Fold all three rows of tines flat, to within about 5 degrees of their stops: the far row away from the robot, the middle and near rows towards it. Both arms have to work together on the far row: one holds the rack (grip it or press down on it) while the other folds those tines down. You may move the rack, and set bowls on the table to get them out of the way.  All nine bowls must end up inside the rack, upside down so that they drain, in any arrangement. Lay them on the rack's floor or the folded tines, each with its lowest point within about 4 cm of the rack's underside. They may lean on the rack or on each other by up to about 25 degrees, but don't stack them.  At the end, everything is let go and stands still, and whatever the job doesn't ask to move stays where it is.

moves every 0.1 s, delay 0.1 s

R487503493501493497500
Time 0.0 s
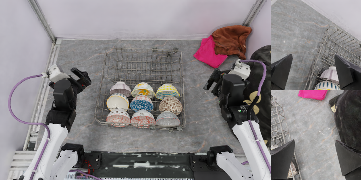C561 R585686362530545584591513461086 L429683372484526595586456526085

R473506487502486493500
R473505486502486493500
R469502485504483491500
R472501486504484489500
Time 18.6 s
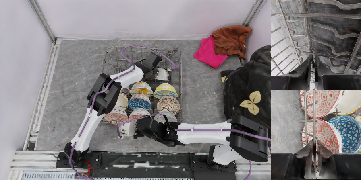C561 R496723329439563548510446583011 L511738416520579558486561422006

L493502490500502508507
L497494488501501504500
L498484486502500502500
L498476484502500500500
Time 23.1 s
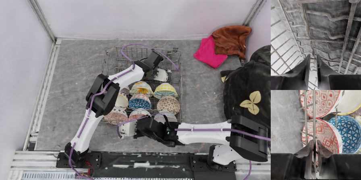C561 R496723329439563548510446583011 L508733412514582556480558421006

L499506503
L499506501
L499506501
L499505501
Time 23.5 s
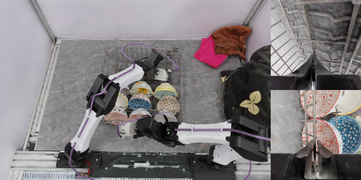C561 R496723329439563548510446583011 L509733413514582556480558421000

R500500499 L499505501
R499501497499499500490 L498507502
R498502494498498500490 L497508502
R497504491497497500490 L494515506
R496505487496496500490 L491521509500499501500
R496505487495495500490 L489526512
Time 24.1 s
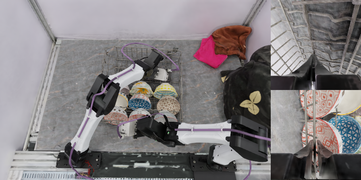C561 R496723329439563548510446583011 L509733413514582556480557420000

R496506486495495500490 L487530514500498501500
R496506486495495500490 L485532512
R496505486495495500490 L484533510498498502500
R496506486495495500490 L482535506497498503500
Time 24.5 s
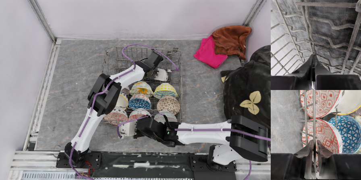C561 R496723329439563548510446583011 L508737416514581557482559421000

R496506486495495500490 L486532494495500504500
R496506486495495499490 L486537491494500504500
R496505486495495500490 L485542489493500505500
R496505486495495500490 L485547487492500505500
R496506486495495500490 L484553485491501505500
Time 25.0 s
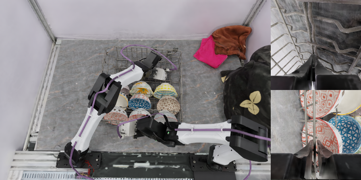C561 R496723329439563548510446583011 L508739417514580558483560422000

R496506486495495500490 L483556484490501505500
R496506486495495499490 L482559482489501505500
R496505486495495500490 L482560482488501506500
R496505486495495500490 L482560481487501506500
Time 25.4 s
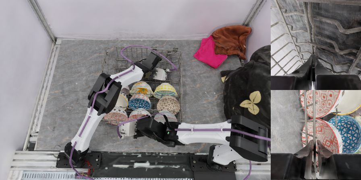C561 R496723329439563548510446583011 L508739417514579560483561423000

R497505488496496500490 L487546485490501505500
R497504491497497500490 L492533488493502503500
R497504491497497500490 L492533488493502503500
R498502494498498500490 L497521489495502503500
R499501498499500500490 L502509489497503502500
R499500499 L502507488498503502514
R500500500500500500490 L504504488498503502514
L503501485498503501513
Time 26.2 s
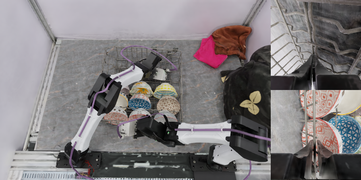C561 R496723329439563548510446583011 L508738418514578561484562424005

L501501479495504502500
L498491475496504501500
L497483473496504501500
L497477470496504501500
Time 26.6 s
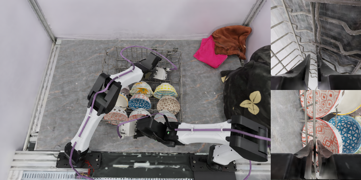C561 R496723329439563548510446583011 L508737418515576563484565425012

L498474471497504501500
L500478475497504501500
L503477479499504500500
L506471485501503498500
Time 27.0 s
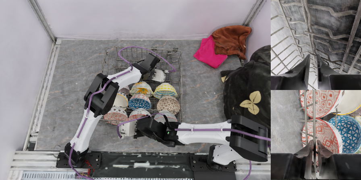C561 R496723329439563548510446583011 L505736413514579560482561423013

L506467487503503498500
L506464488503503497500
L506464488504503497500
L506464488504503497500
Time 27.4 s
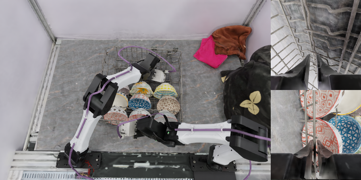C561 R496723329439563548510446583011 L505734412515579559482561423013

L506466488503503497500
L507470489503503497500
L507473490503502498500
L506475490503502498500
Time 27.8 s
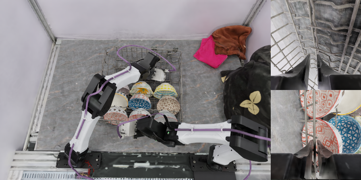C561 R496723329439563548510446583011 L505731412516578560482562424013

L506475490503502498500
L506475490503502498500
L505476492503502498500
L504479496503501498500
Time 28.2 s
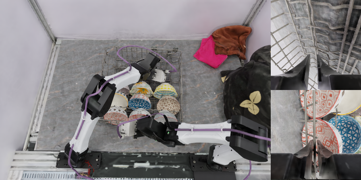C561 R496723329439563548510446583011 L506729410517578560482562424013

L501488499
L498499501
L497506500
L497507500
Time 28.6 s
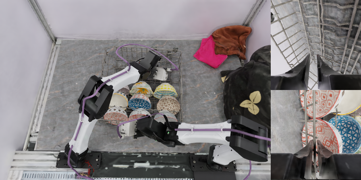C561 R496723329439563548510446583011 L508723409519576562482565426013

L498507500
L498505501
L499505501
L499505501
L500504500
L500504500
L500504500
L501517503497500502500
L501530506495499504500
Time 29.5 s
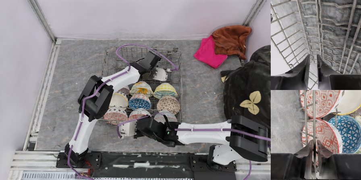C561 R496723329439563548510446583011 L507724409519576562482565426013

L502534507494499504500
L502528508495499504500
L502510507
L502502504
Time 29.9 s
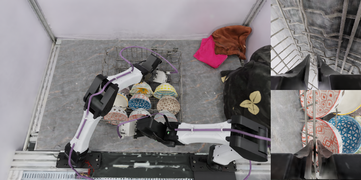C561 R496723329439563548510446583011 L507734410515580558481560422013

L503504507
L504509511
L504511512
L503510512
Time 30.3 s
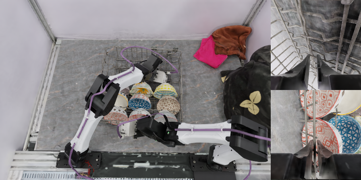C561 R496723329439563548510446583011 L508737411514581557481559421013

L502502511
L502499510
L501499510501500499487
L501500510501500499487
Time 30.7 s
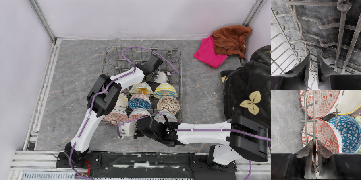C561 R496723329439563548510446583011 L508738411513582556480558421010

L501500509501500499492
L501498509
L502495507
L501495505
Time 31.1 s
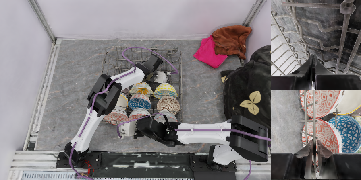C561 R496723329439563548510446583011 L508739412513582556480558421000

R499500499 L501495505
R499500498 L501495505
R499501496499499500490 L500498506
R498502494498498500490 L498501507
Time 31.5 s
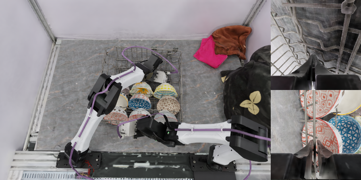C561 R496723329439563548510446583011 L508740412514582555480557420000

R497504490497497500490 L495508509502499500500
R496505487495495500490 L492515511501498500500
R496505486495495500490 L490519510501498501500
R496506486495495499490 L487520508500497502500
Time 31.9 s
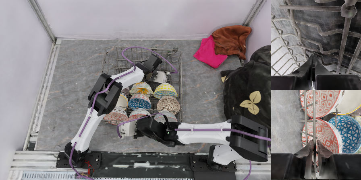C561 R496723329439563548510446583011 L509741413515582555480557420000

R496506486495495499490 L485524507499497502500
R496506486495495499490 L483529506498497502500
R496505486495495500490 L482534503497497503500
R496505486495495500490 L482539500496497504500
R496506486495495499490 L481543499495497504500
R496506486495495499490 L480548497494497504500
R496506486495495499490 L479550496494498504500
R496505486495495500490 L478551495493497505500
R496505487495496500490 L480545497495497504500
R497505488496496500490 L483538499496498504500
R497503491497497500490 L488525501499498502500
R498502494498498500490 L493511504502498501500
R498502495 L495506505503498501500
R499501497499499500490 L498500503504499500514
R500500500500500500490 L501495502504499500514
L501494501504499500513
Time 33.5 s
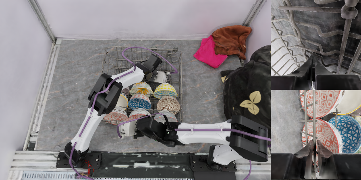C561 R496723329439563549510446583011 L509741413515582555480557420001

L500494501503500500510
L498485496504500499508
L497477491504501498508
L496476490504501498507
